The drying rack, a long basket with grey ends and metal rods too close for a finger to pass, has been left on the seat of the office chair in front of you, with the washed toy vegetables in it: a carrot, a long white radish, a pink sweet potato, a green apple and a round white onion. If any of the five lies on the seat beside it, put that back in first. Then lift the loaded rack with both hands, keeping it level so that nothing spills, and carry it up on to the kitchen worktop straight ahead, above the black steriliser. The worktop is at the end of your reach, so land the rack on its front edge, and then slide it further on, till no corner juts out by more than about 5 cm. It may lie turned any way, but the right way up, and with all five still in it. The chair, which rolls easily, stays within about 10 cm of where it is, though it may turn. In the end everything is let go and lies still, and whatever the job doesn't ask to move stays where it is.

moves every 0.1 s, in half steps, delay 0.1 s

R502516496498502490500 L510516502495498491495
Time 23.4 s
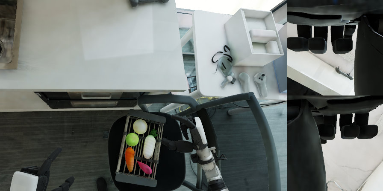C569 R573674267405517528493573432104e628680194 L483675239572537558534555423105e477652149

R503530493497506481500 L522530505488496482495
R505558485496508463487 L544558510478492466489
R505572478497510451487 L558578512469490456490
R510596472499510436484 L579606515459484445485
R514608467503510427489 L591624516451482442488
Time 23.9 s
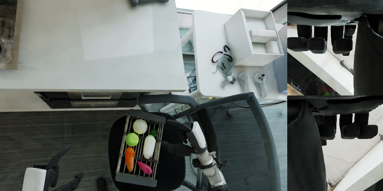C569 R575686264414539531506570429091e629676188 L490685240576530558547536420089e478655150

R519620462508506421484 L603636514449480443484
R522628459511502415488 L609640510446480448489
R526632455515496415484 L613644506446478454485
R531636450517492416489 L617642503445480461488
R530636446518486418486 L618640499446480470485
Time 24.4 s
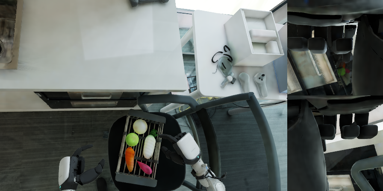C569 R580713254451579537544559432058e629674178 L510712246574520564567484428058e481669156

R530634441517482420490 L618640495444480473489
R527622442517478427490 L611632492447482481490
R524612445516476433494 L602624490450484485494
R519594452515476445500 L588602488459490493500
R520584454512478453500 L575586489467492496500
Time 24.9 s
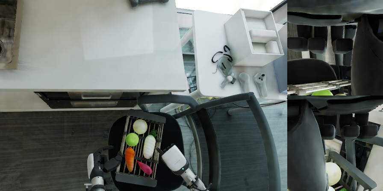C569 R587739244492589545577534447038e625678172 L532739248566530569572447455038e494686167

R513564460506482466500 L560562487476498500500
R508548466505486474500 L550544489483500499500
R500528474501490487500 L537520490491506500500
R496514483501494494500 L531506494497508501500
R492508483 L528496495502510501500
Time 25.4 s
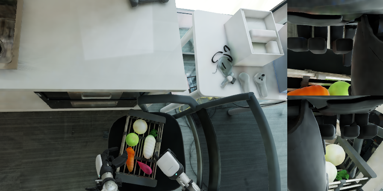C569 R590749240506586551588519456038e623681170 L538750247561540568574439470038e503690173

R491506485 L528494497502510501500
R491506485 L529490498503510499500
R491506485 L529492498503510499500
R493504491 L527492499504508500500
R495502496 L520494500503506499500
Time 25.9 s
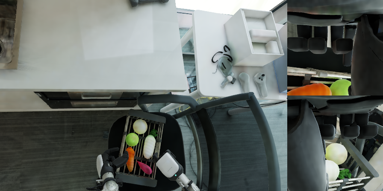C569 R590750238506586550588519457038e623680170 L540751247562541567573439469037e503690174

R497500497 L508494501
L504496502
hold
hold
hold
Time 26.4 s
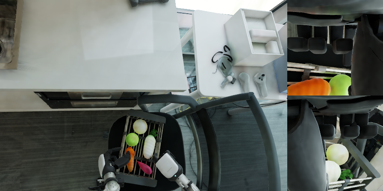C569 R589750238506587550588519457038e623681170 L542750247564540566572439467037e504690174

R503516497 L503516493
R505532493 L506532485
R508558492 L504558482
R511574490 L502574481
R509574489e487534529 L499576487
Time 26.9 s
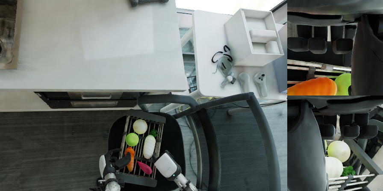C569 R589755238505586551588520457038e621684171 L543755245564539566572439467037e506691174

R510568487e490526533 L493568491
R507552488 L492552494
R507542490 L490542493
R507528488 L492526492
R510524482492502499500 L492514494
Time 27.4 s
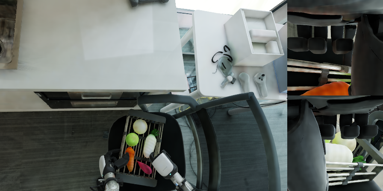C569 R589765239504584553588522458038e618690176 L544766245564539566572439467037e512692178

R507522479488500497466 L498506495500500500465
R506522481488500497466 L497504497499500502465
R496512485493498501500 L502504495
R496508489 L508500497
R496508489 L508500497
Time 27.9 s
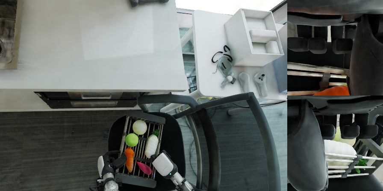C569 R591767238507586551588519457005e618690176 L542768244562541567574441467010e512692178

R495506491 L508500497
R497492492 L506488496
R496480494 L505476498
R497466497 L509462500
R499454506e530464500 L511450505
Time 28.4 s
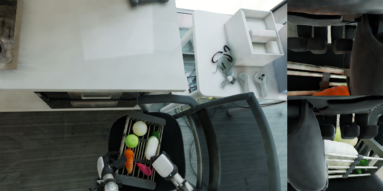C569 R590766235506587548589518457005e619688176 L541767243563542565574441467010e511692176

R499448513e531464505 L512444512504500495496
R498448521508502501500 L511442520509498495496
R498458530513504501500 L509454526509498493496
R501468533513504501500 L509466526509498493496
R502476531513502499500 L507476523507498494496
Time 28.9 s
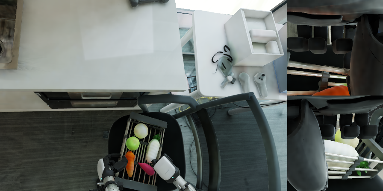C569 R590761232506590544589516457005e624682175 L541761241563545564574441468010e507691173

R503478532513502501500 L508478521507498494496
R503476532513502499500 L508478521509498495496
R504478530513502499500 L507478523509498495496
R503480528511502500500 L506480520507498494496
R502486520509500500500 L506486511504498495496
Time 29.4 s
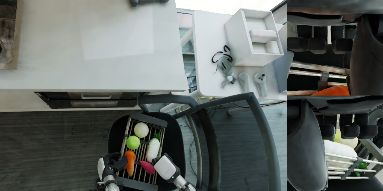C569 R591760234506588546589516457005e624682175 L542759243563543565574441467010e507691173

R502492512 L507492505
R499496506 L504496502
hold
L503500497
L503502497
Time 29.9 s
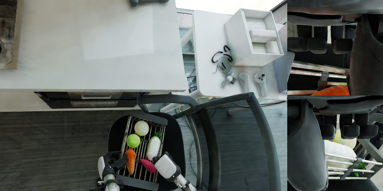C569 R591758236506587549589518457004e624682175 L542758244563541567574441467010e506691172

L503502497
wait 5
R495488502500496500500 L497488497502498501496
R489476504503494499500 L490476493503494499496
R466472509504486500500 L468472484505486498496
R444472513506480501500 L446474479505480498496
R417468514507474499500 L422468475507476499496
R403462512507474499500 L407462473507476499496
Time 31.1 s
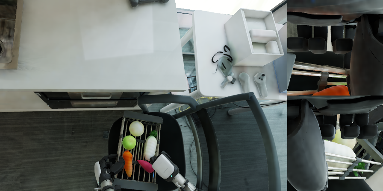C569 R586755236504586550592517464004e625681176 L537755241558539572575440472010e504690166

R390448511507478499500 L399448478507480499496
R389440510506482501500 L395440485507482499496
R389428510506484501500e497516542 L399428491505488498496
R391422509506486501500e492522549 L400424494505490498496
R396416507504490502500 L406416500505492498496
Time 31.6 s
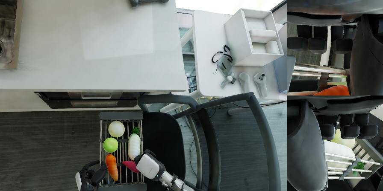C569 R562743240496584555597517481004e623685184 L513744235545535582579441482010e494682154

R399412506504494502500 L408410506505492498496
R402404510504494502500 L410404511503494497496
R406402511504494502500 L411400514503496497496
R412400512 L416398518
R416398512 L419396521
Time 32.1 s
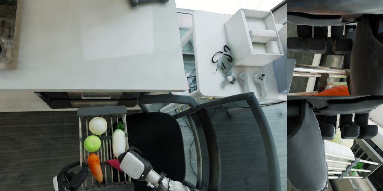C569 R541724245495581558598516486005e614694197 L492725236541532585579441485010e484670151

R423396517 L423392527
R425394522 L425388531
R432394531 L430386539
R435394539498498504500 L434386547498500499496
R445394552 L443386560
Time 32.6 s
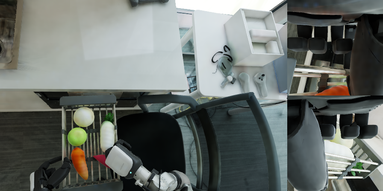C569 R527701251497581558598514485005e591695218 L478704244542532585579440484010e475655158

R453394562499500506500 L449384567
R470400579499498506500 L467390581
R481408588500498504500 L479398589502496496496e503472604
R500428600500494504500 L499420598502494496496e514490613
R513448606499492506500 L509440600501492498496
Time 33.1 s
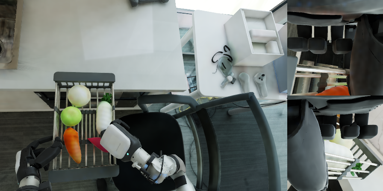C569 R522681269499581558597514482005e582680233 L473683263544533583579441482010e474645178

R528474606499488506500 L526466596501490498496
R537490606500488509500 L533482595503488497496
R542510595500486509500 L537502586505486498496
R542520588502488510500 L537510580507486499496
R533524569502488510500 L528514567509486500496
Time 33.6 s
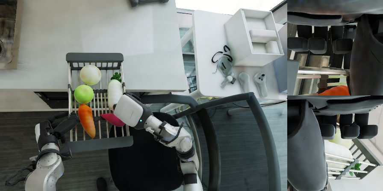C569 R534684292499583556598511485005e590670237 L485686283542536583579441486009e482648199

R523524553503490512500 L517514556509488500496
R510518537503492512500 L505506539509490500496
R502518520502492510500 L497510527505492498496
R498514510501494507500 L492510514503492499496
R490512502502494505500 L490510509503494499496
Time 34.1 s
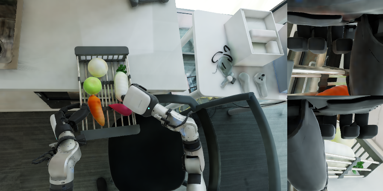C569 R540694302494582557598514489005e593667238 L491695292539533586580441487009e488654206

R488500497500496504500 L488498502
R489494495 L487492499
R488494493498496504500 L490492498
R488494493498496504500 L488492497
R488494493498496504500 L488492497
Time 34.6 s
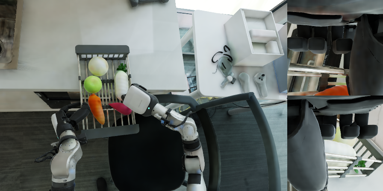C569 R540696303493581558598515490005e594668237 L492696294538531587580441486009e489655206

R488494493498496504500 L491492496
R490494493 L490492498
R492494494 L490492498
R495494496 L492492499
R496494498 L495494502
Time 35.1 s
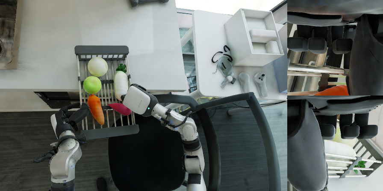C569 R540695303493581557598516490005e594668237 L491696293538533587580441487009e489655206

R496496498 L495494502
R498496499 L495496502
R498496499 L497496503
R497496501 L497496503
R497496501 L497496503
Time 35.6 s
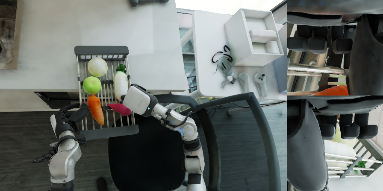C569 R540695302492582557598516490005e593668237 L491696293538533586580441488009e489655206

L498496504
L497496501
L497496501
L499496502
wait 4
R500498500500500500540
R500498500500500500540
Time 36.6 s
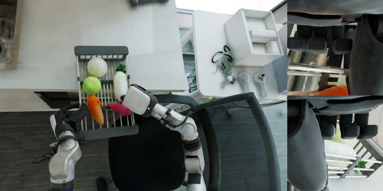C569 R539695302491582557598517491009e593668238 L491696293537533587580441488009e489655206

R502502501498500499536
R514510504497504497521
R515510505498504495511
R512508503500504496505
R508508501499502497505
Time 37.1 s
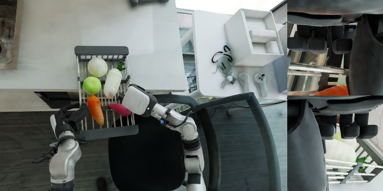C569 R538694302489582557598518492046e593667238 L491696293538533587580441488009e489655206

R504504502501502498505
R504484491
R508466482
R497434453498502510500
R488414433497504516500
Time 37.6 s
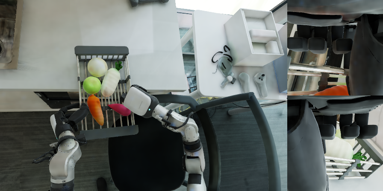C569 R540692300493582557598515490046e594669237 L491696293538533587580441488009e489655206

R465404406494514534500
R449398391492524549500
R442408379490532563500
R445414376491536570500
R460456391496538575500
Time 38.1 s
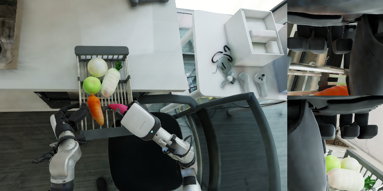C569 R529675277476581553587542475046e592682230 L491696293538533587580441488009e489655206

R475490406498538575500
R488522427502532564500
R494520445509528554500
R493516460512518538500
R489508465512510527500
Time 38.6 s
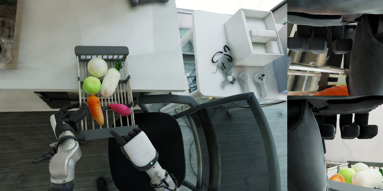C569 R523679259452567557550574455046e585703204 L491696293538533587580441488009e489655206

R489498476509504515500
R488498482506500507500
R489498486
R490504487
R491506485
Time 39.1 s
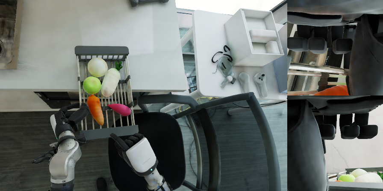C569 R523678257448558562539581457046e586705194 L491696293538533587580441488009e489655206

R491506485
R493502491
R496500494
R497500497
hold
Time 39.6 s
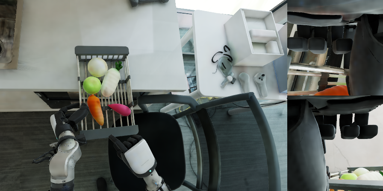C569 R522679256448559562540581457046e586705193 L491696293538533587580441488009e489655206

hold
hold
R497512512
R492524523
R484540537497498501500
R477548547
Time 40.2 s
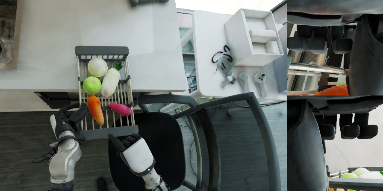C569 R521681258447558562541581459047e587705194 L491696293538533587580441488009e489655206

R474544545
R474538539
R481528529
R486522522
R492512514497498501460
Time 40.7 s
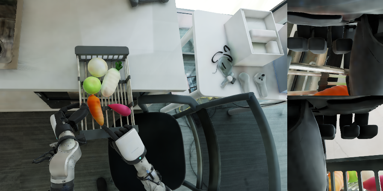C569 R516689266447559561541581458047e585704197 L491696293538533587580441488009e489655206

R497504507497498501460
R498496504499500502475
R501502503498500499494
R501504503
R502504501
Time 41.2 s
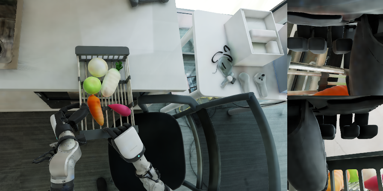C569 R515689267446558561541581458008e585704198 L491696293538533587580441488009e489655206

R502504501
hold
R502504501
R502504501
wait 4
L500500500500500500540
L500500500500500500540
L500502500498500499532
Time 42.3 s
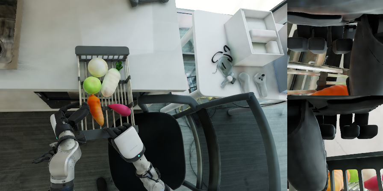C569 R515689267446558561541581459008e585704199 L491694294538530587579440486024e489655206

L495522487490500502517
L492528483490498502509
L495522487492498503505
L498512495
L501506498
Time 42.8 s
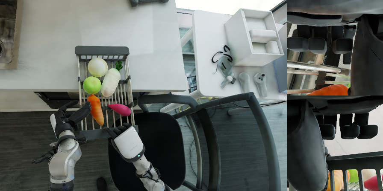C569 R515689267446558561541581458008e585704199 L491695293538532587580441487045e489654206

L494486508
L486468518
L462450507
L434444491
R499496513 L425456452
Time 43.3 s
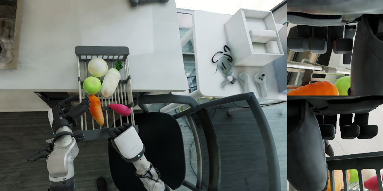C569 R515689267446558561541581458008e585704199 L490688296539530587578439486045e491649209

R499492528 L421474422
R496490549498502499499 L443480416
R497488562 L474472434502508496500
R497490571502504501499 L485476454502508496500
R500492576 L487484466
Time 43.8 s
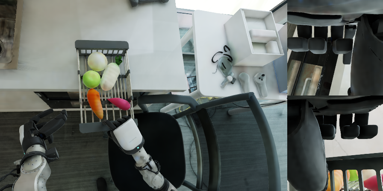C569 R514689273447560560542580457008e583703204 L472680282536533587580441490045e481644198

R501492579501504503499 L495492482
R498490580 L496500489
R498490580503504503499 L497502497
R500490581503506503499 L497502497
R500490581503506503499 L495502498
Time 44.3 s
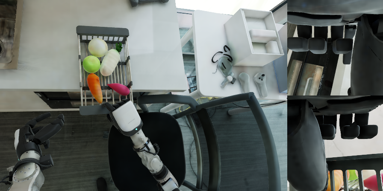C569 R513689291449561561541579456008e580697216 L471678278539532586579441487045e479642195

R502490581 L495502498
R502492581 L495500498
R502492580501504503498 L496500498
R501494572
R503498569
